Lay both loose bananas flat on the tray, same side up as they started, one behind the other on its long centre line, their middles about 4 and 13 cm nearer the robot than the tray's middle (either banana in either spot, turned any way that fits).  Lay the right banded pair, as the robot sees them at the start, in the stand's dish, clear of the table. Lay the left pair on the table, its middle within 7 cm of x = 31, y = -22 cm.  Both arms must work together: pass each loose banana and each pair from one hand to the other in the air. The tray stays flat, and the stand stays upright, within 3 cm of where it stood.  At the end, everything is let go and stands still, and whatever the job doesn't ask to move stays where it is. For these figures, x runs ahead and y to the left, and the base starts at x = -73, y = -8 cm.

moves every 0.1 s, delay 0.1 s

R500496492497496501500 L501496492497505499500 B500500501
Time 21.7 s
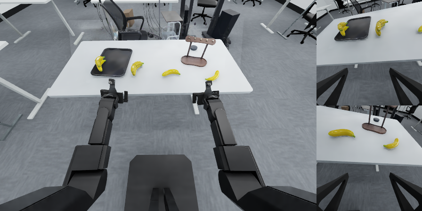C560 R569631350507555583599486501099e578607232 L434629352490553584599515502099e428606233

R501489486496491502500 L502493483494509498500
R507479477498491501500 L496482474497509499500
R512477470498494500500 L495481467497508499500
R506480477499496500500 L497485473498505500500
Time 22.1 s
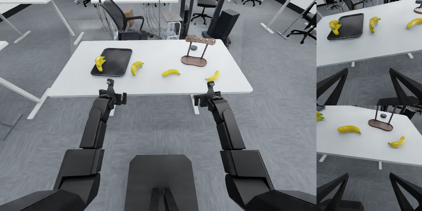C560 R569628340494562578598491514099e584605226 L436625342504560580598511487099e422604227

R503479478500495500500 L498482475499504500500
R503477474499494501500 L501481471498505499500
R507476468499495500500 L498479464498506500500
R506483481 L497486477500503500500
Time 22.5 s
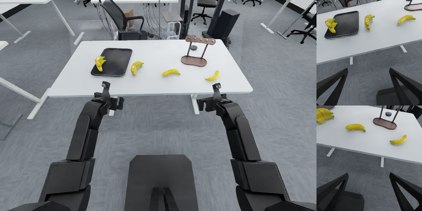C560 R569622331488565575597493521099e588604219 L437620332511564576597508479099e418603220

R503481482500496500500 L497485479500503500500
R502480475498495500500 L501484472498505499500
R507476470499495499500 L499481466498506500500
R504479472499494500500 L498483469498505500500
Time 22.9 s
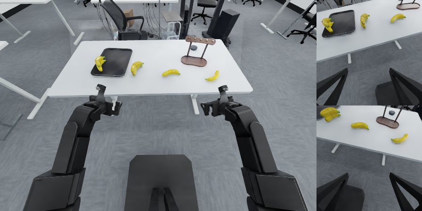C560 R570617321482567572596496528099e593601212 L437615322517566574596506473099e413600212

R504480478500495500500 L499483475498505500500
R503483482500496500500 L500486479499504499500
R503487485500497499500 L498489483499503500500
R502491491 L499494488
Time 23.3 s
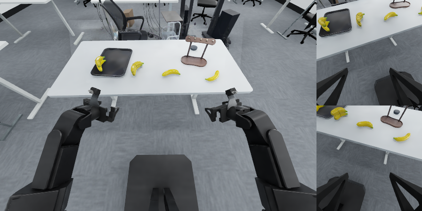C560 R570611313478568570594497533099e598597206 L437610314522568570594504467099e409596206

R502492493499497500500 L499494491499503500500
R501492493498496501500 L500494491498504499500
R504492493499496499500 L497495490498504500500
R502493493499497500500 L498495491499503500500
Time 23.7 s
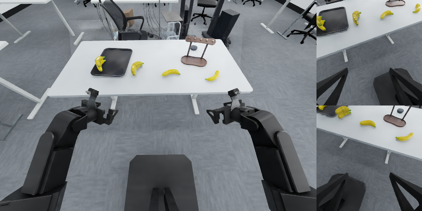C560 R570610311474570567593499538099e601595204 L437608311526569568593502462099e406594205

R502494493499497500500 L498496491498503500500
R502493493500496500500 L500496490498503499500
R503494493499497500500 L498496492499503501500
R502495496 L499498494
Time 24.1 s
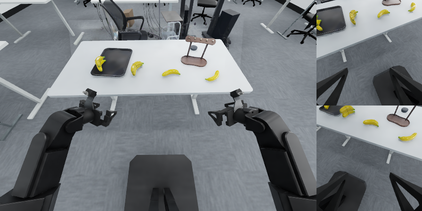C560 R571608308470571564591501542099e604593204 L437607308529570565591501458099e403592204

R501495500 L499498497
R501496500 L500499498
R501497500 L500499498
R501497500 L500499498
R501497500 L500499498
R501497500 L500499498
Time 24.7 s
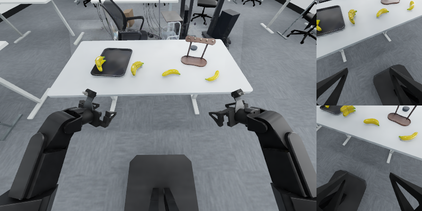C560 R571608308470571564591501542099e605592203 L437607308529570565591501458099e402591203

hold
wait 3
B505500500
B510501500
B515501500
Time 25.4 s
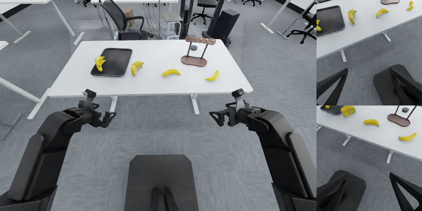C560 R571607308470571564591500542099e605592204 L437607308529571564591501457099e402591204

B519502500
B520502500
B521502500
B521503500
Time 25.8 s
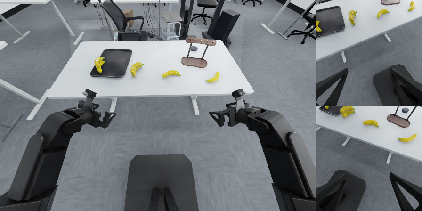C558 R572606313470571564590500543099e607591209 L439606312529571565591501458099e404590208

B521503500
B521503500
B520503500
B520503500
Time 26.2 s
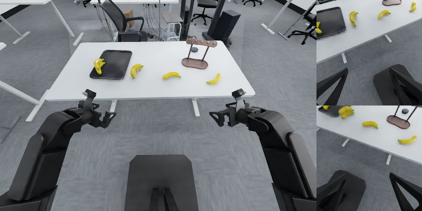C559 R571609310470571564590500543099e606593206 L438608309529571565591501458099e403593204

B520503500
B520503500
B521503500
B521503500
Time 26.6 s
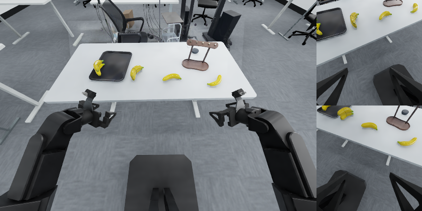C559 R572608309470571564591500542099e606593205 L438608310530571564590501457099e403592205

B521503500
B521503500
B521503500
B521503500
